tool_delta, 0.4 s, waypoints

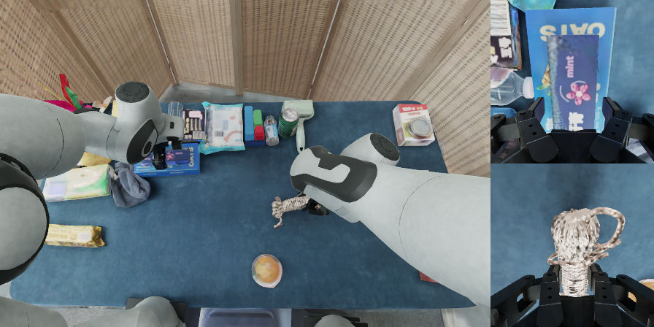R 159 775 205, -31 95 -8, 18 -2 -98, 29. L -284 789 365, -9 100 -1, 6 0 -100, 70. Camera 852, -2 92 39, 100 2 0

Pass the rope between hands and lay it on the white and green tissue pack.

R376478452507498512480 L500500500500500500499
